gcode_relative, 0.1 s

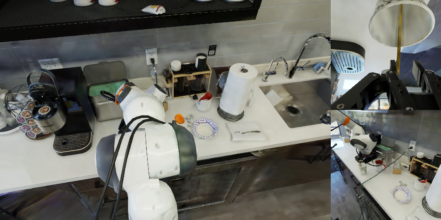R 488 145 163, -13 64 -76, -98 -20 0, 30. Camera -137 -14 1008, 68 -8 -73, -13 -99 -1

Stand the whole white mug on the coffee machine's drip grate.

G91 G1 X0.2 Y-0.2 Z-0.4 A0.0 B0.0 C0.0 S30.4
